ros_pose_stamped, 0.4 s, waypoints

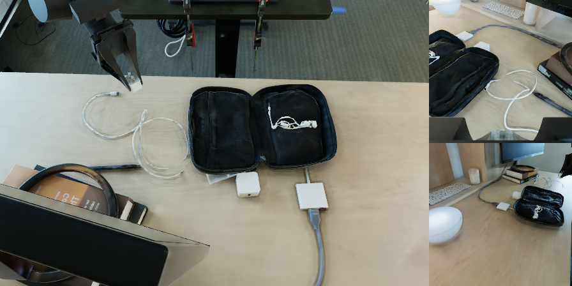R 476 -218 97, 70 54 -47, 62 -78 4, 24. Camera 862 -41 565, -46 0 -89, -1 100 0
pose: {position: {x: 0.4763, y: -0.2180, z: 0.0971}, orientation: {x: -0.806, y: -0.291, z: -0.492, w: 0.154}}
gripper: {position: 0.0241}

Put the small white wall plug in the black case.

pose: {position: {x: 0.4478, y: -0.1522, z: 0.1232}, orientation: {x: -0.913, y: -0.139, z: -0.380, w: 0.055}}
gripper: {position: 0.0184}
